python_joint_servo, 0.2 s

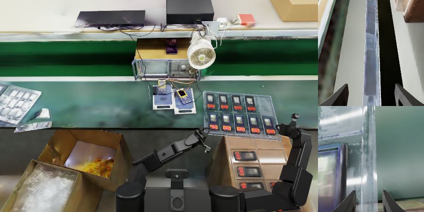R joints -30 70 7 -57 -80 19 65, 459 -655 777, 68 11 -72, -10 -97 -24, 28. L joints 39 1 -59 94 -54 -24 -13, 436 -222 769, 57 -82 0, 0 0 -100, 50. Camera -123 48 1860, 56 3 -83, 2 -100 -3
right.servo_j([-0.531, 1.217, 0.114, -0.991, -1.396, 0.340, 1.129])
right.gripper.move(0.028)
left.servo_j([0.684, 0.023, -1.025, 1.646, -0.950, -0.412, -0.224])
left.gripper.move(0.050)

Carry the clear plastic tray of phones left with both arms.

right.servo_j([-0.515, 1.220, 0.106, -1.005, -1.402, 0.332, 1.120])
left.servo_j([0.684, 0.023, -1.025, 1.646, -0.949, -0.411, -0.225])
